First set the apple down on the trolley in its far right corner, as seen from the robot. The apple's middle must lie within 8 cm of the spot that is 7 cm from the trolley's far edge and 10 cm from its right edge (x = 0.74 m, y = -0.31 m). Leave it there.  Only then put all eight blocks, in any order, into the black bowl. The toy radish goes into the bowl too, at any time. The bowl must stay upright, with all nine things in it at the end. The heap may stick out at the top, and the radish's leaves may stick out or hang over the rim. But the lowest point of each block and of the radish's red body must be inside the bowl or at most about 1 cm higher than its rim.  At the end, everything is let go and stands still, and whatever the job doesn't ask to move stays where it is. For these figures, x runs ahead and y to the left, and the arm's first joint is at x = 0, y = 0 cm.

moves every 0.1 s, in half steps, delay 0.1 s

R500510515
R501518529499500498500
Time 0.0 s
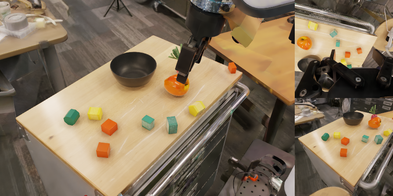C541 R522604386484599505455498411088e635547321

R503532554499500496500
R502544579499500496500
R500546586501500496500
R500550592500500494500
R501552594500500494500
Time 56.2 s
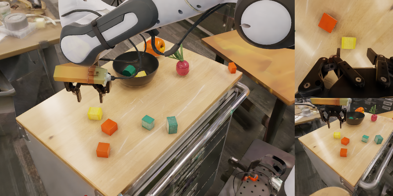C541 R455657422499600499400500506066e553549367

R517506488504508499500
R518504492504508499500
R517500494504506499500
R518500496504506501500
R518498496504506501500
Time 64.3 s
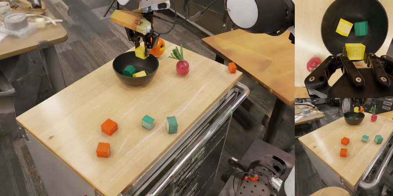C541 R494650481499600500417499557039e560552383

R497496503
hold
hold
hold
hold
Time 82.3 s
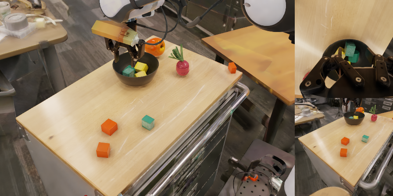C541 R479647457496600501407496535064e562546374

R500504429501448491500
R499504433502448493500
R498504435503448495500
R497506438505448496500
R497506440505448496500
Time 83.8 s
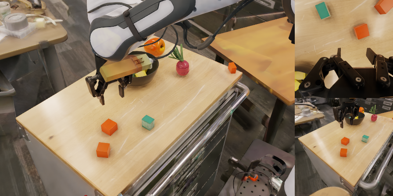C541 R472653418498600498419497442064e568540363

R493512466506462498500
R496512476506468498500
R497510484506474498500
R496510489506476498500
R497508490506480500500
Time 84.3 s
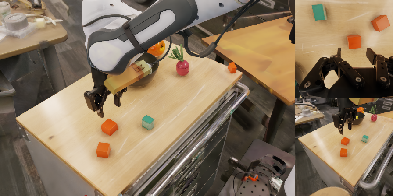C541 R471656409499600497435497424064e568540361

R496506493506482500500
R496508495506486498500
R497510497506490498500
R496512499506492498500
R497510503506494498500
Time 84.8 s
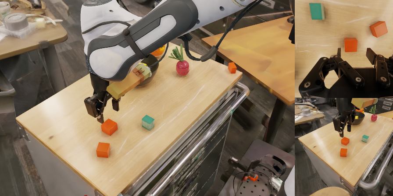C541 R470658406499600498441497419064e568540361

R496506506506496498500
R497502509
R495502510
R495502510
R495502510
R494502508
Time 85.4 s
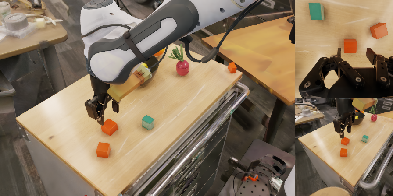C541 R470658405499600499443498418064e568540361

R496502508
R496502506
R496502506
R495502504
R495502504
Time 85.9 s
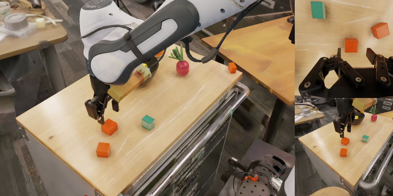C541 R470658406499600500443500417064e568540361

R495502504
R497500503
hold
hold
hold
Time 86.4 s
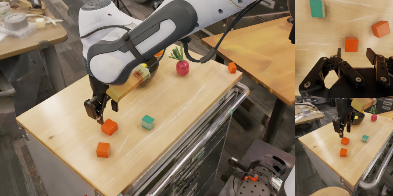C541 R470659407499600500443500418064e567540361

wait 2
R501518497
R501538497
R499554498
R500566500
R502560499
R504550499
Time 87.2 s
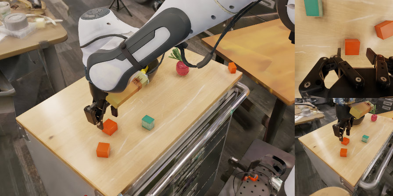C541 R469665407500600500443500418064e564542363

R506530498
R506514498
R506504498501502502460
R506500498501502502460
R506498498501502502460
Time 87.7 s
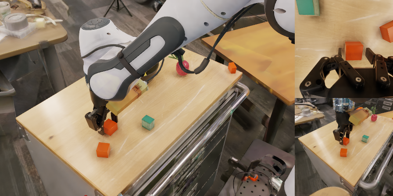C541 R469671407500600500443500418055e561543364

R506498498501500502460
R508500498501500502460
R507500496501500502463
R509500495501500502463
R509500495500500500463
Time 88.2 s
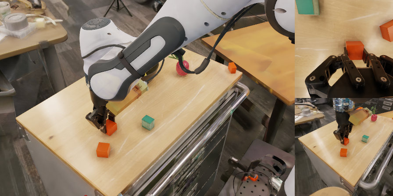C541 R469671407499600500442500418036e562543364

R509500495
R507500496
R506500498
hold
R502484499
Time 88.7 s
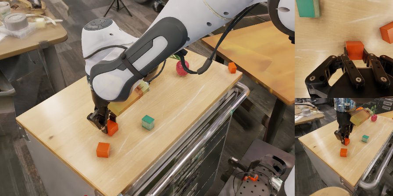C541 R470670406499600500442500418036e563543364

R500470500
R509446522500506500490
R520424542499510498490
R533422563497514499490
R537426576497514499490
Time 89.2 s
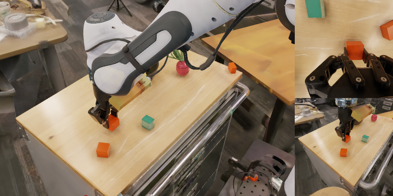C541 R472664411499600501439500420036e566541363

R537436581497514499490
R535448581496514499490
R530456581496512499490
R530460581496512499490
R529462583495510497490
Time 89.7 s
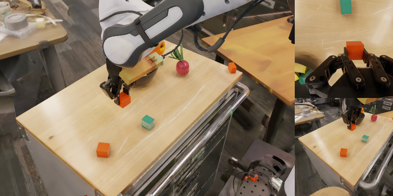C541 R481656427499600503430501428036e571539364

R529462583494510500490
R527464584494510500490
R528468586494510500490
R526472586494510500490
R520476582494510500490
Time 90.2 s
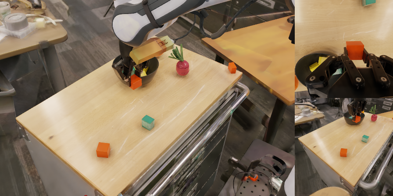C541 R488651441499600503424502435036e573539366

R517484579492508501490
R510490570492508501490
R506492563492506501490
R496494547492502501490
R494496540492502502490
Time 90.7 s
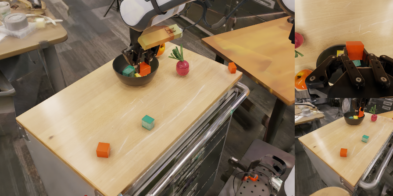C541 R495648454500600503419502441036e572540370

R492498534492500502490
R493498532492500502490
R493498530492500502490
R492498526492500502490
R490498520492498502490
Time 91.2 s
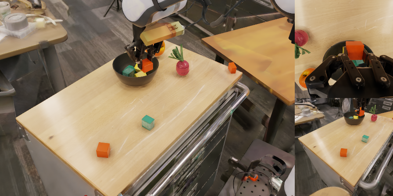C541 R497649459500600503417502444036e571542372

R489500518492498502490
R489504518492496502490
R489504518492496502490
R487504517494496502490
R486500515494496502490
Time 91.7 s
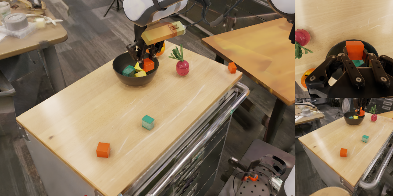C541 R498650461500600503417502444036e571542373

R483498512494496502490
R483496512494496502490
R483496512494496502490
R485496511494496502490
R486498509494496502490
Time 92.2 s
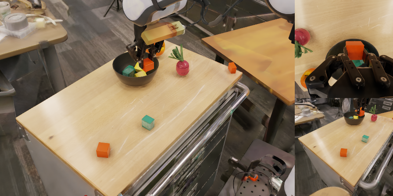C541 R497650462500600502417501444036e570543374

R490498507
R493498504
hold
hold
R501498496
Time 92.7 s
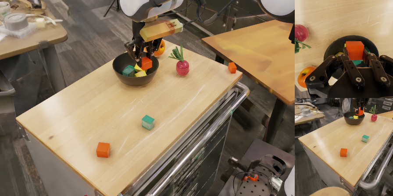C541 R496650463500600500418500443036e569544375

R501500496
R503500495
R503500497
R503500497
R503500497
R503500497
R503500497
R499512498
R494522502
R494538502
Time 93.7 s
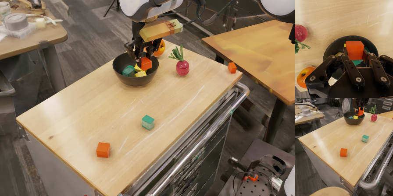C541 R496650463500600500418500442036e568544376

R494550506
R492552509
R491548511
R491540511
R493538511
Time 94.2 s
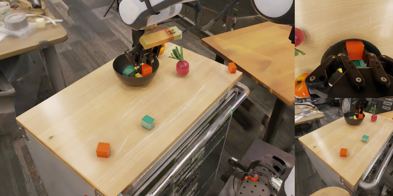C541 R496657462501600498418500443036e567545377

R492526509
R492518509
R492512509503500503514
R494510508503500503512
R494508508503500503512
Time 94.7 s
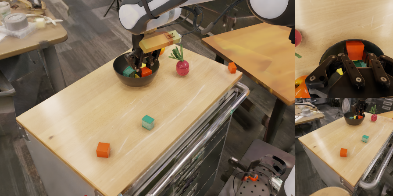C541 R496659462501600498418500443039e566546378

R494508508503500503506
R494508508
R496506506
R497504503
hold
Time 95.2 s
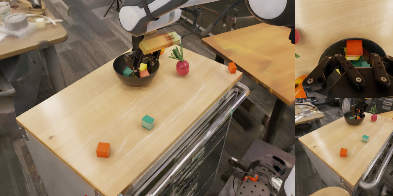C541 R495661463500600500418499443048e565547378

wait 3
R500482500
R500464500
R501432483500496500500
R505404465500492500500
R512410433499486498500
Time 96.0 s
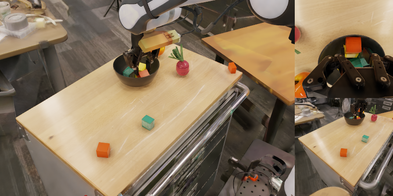C541 R494657463498600501418499442048e566546377

R519428410499484496500
R526454393498482494500
R530474410499486492500
R534488411499486492500
R536496409501486491500
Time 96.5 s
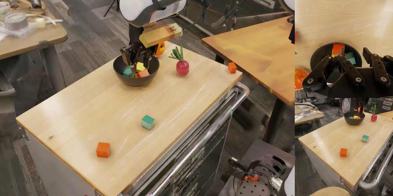C541 R493647450496600500424497435048e574540369

R536500402502484493500
R529498421504486494500
R527500422505486496500
R529506419505486496500
R528512411505484496500
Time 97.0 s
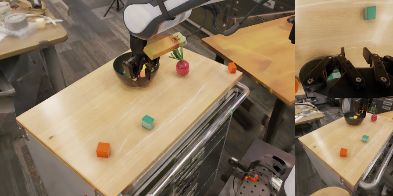C541 R495649433498600497430497429048e580536362

R525508433505486496500
R525508433506486498500
R525510440506488498500
R523512440506488498500
R520508451506490498500
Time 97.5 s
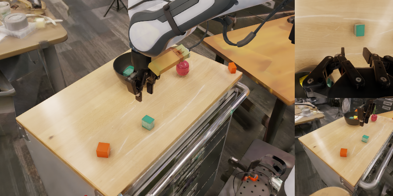C541 R497652421498600497435497424048e584535357

R519508460506490498500
R517506469506492498500
R517506474506492498500
R513506477506494498500
R513504481506494498500
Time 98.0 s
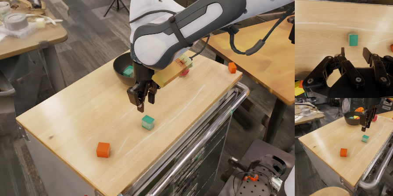C541 R498655414498600497439497421048e586534355

R512500486506494498500
R511502488506496498500
R511504490506496498500
R511506490506496498500
R510504493506496498500
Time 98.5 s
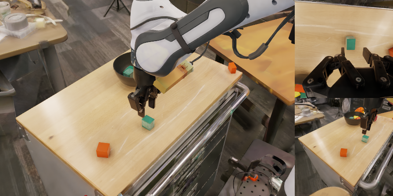C541 R499657411498600498440497420048e587534354

R510498497506498498500
R510496499506498498500
R509494501
R509492501
R509492501
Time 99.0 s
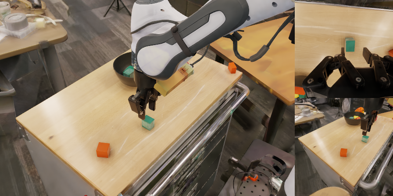C541 R499658410498600498441497420048e587534354

R508492499
R506494498
R504498499
hold
hold
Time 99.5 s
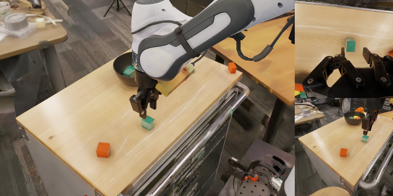C541 R500657410499600500442500419048e588534353

hold
hold
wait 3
R499520503
R499540504500498500500
R499558504
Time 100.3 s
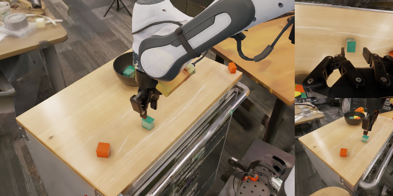C541 R500658410499600500441500419048e588534353

R497570503
R497564503
R495554504
R495534504
R496518506
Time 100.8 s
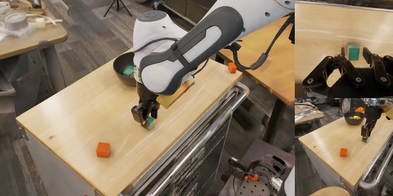C541 R500668410499600500441500419048e583535356

R495508504500496500460
R495504504500496500460
R495504504500496500460
R496504506498496501464
R496504506498496501474
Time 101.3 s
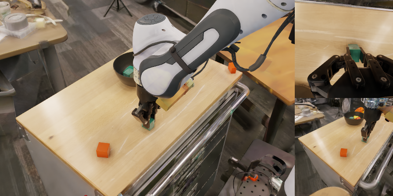C541 R500669410499600500441500419025e582535357

R497504505498498501476
R497504503498498501476
R497504503498500501476
R496504501
R498504501
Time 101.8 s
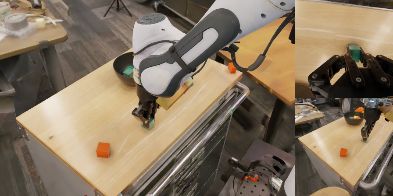C541 R500669410499600501443500418024e582535357

R500504500
R499504498
R501488497
R501474497
R495446516
